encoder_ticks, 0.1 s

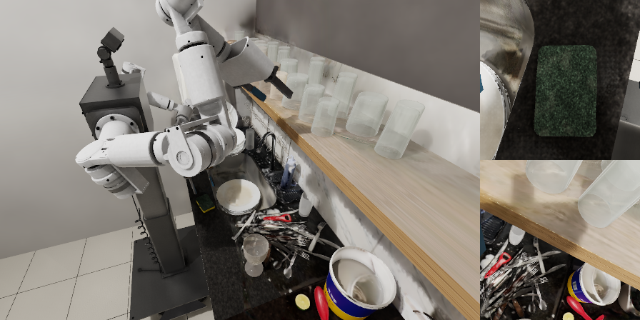R joints 20 54 62 -98 65 131 9, 461 -389 857, 77 2 -64, 33 -87 37, 94. L joints 26 99 15 -98 -42 59 -45, 268 -89 284, 14 -50 -85, -96 -27 0, 94. Camera 180 -932 1083, 25 76 -60, 95 -31 0
2271,2665,2750,936,2788,3538,2151,94,2338,3171,2224,932,1572,2723,1540,94

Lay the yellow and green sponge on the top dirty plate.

2271,2665,2750,936,2788,3538,2151,94,2355,3178,2234,934,1594,2716,1544,94
